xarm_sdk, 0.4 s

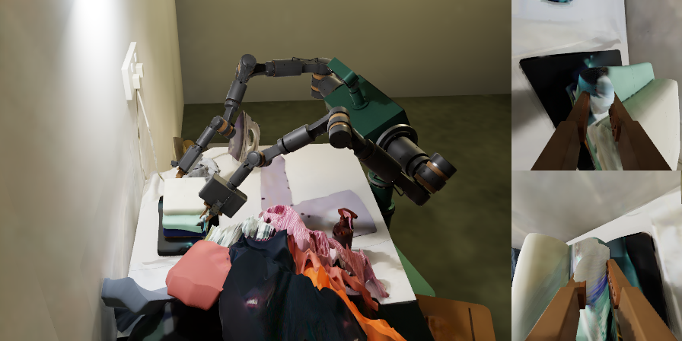R 739 -120 127, 71 27 -66, -26 -77 -59, 14. L 686 117 124, 63 -7 -77, 69 -41 60, 15. Camera 996 1472 1264, -28 -77 -56, -94 34 0
right.set_servo_cartesian([739.5, -119.9, 127.0, -138.1, -28.1, -41.6])
right.set_gripper_position(168)
left.set_servo_cartesian([686.5, 116.6, 123.7, 142.4, -12.3, 68.4])
left.set_gripper_position(178)

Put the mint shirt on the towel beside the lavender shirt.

right.set_servo_cartesian([737.6, -119.3, 137.9, -137.3, -30.0, -42.0])
right.set_gripper_position(0)
left.set_servo_cartesian([684.6, 117.0, 133.2, 142.4, -12.2, 68.4])
left.set_gripper_position(83)
